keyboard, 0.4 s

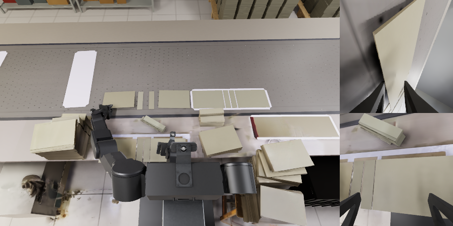R -25 1109 427, -23 77 60, 96 27 2, 90. L -422 1214 759, 31 52 80, -2 -83 55, 25. Camera 1249, -1 86 50, 100 1 0

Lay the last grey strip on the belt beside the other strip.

R> d1 r1 L> d2 r38 s15 z14
